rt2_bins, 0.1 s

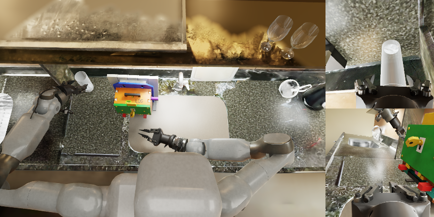R 319 100 80, 31 92 -26, 95 -27 17, 18. L 572 431 130, 68 -19 -71, 26 96 0, 76. Camera 50 -5 1217, 33 -1 -94, 1 -100 1

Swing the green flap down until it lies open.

0 128 128 128 128 128 128 202 130 128 128 128 128 128 38
